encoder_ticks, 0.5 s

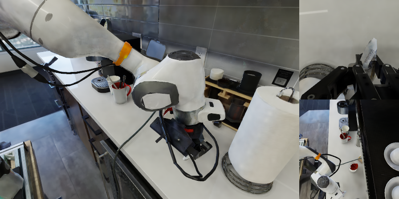R joints -21 25 -16 -103 10 140 -38, 576 -409 99, 17 -13 -98, 8 99 -12, 24. Camera 249 -579 530, 53 66 -54, 78 -62 0
1808,2331,1870,879,2158,3641,1613,24

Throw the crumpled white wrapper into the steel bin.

1884,2211,1867,919,2151,3472,1828,0
